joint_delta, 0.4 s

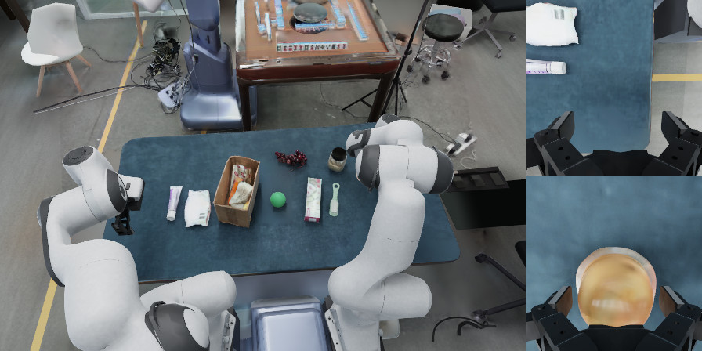R joints -11 33 -7 -113 7 146 21, 583 -434 29, 0 0 -100, -100 -4 0, 85. L joints 14 -42 21 -152 14 110 69, 260 452 302, -2 -2 -100, -100 -2 2, 85. Camera -189 39 1192, 55 0 -83, -4 -100 -2

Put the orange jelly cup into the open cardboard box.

R499506502502501505500500
